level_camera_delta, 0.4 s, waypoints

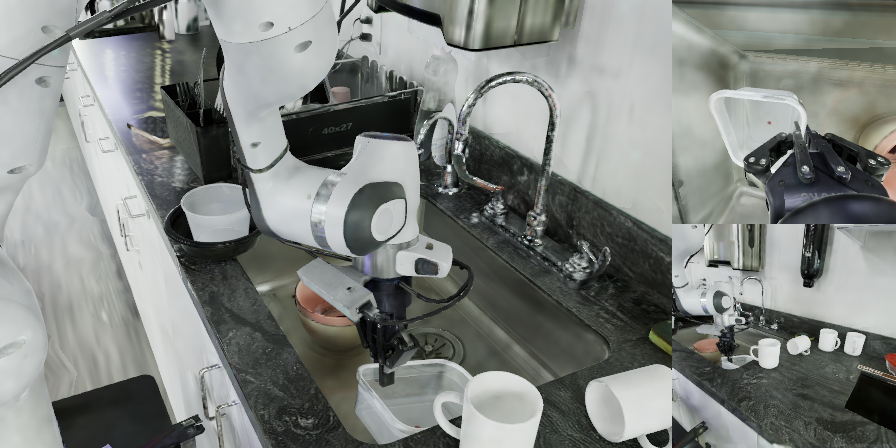R 68 653 708, 2 99 -17, -51 16 85, 8. Camera 727, 0 50 87, 100 0 0

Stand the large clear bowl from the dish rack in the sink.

R498527496500500499492
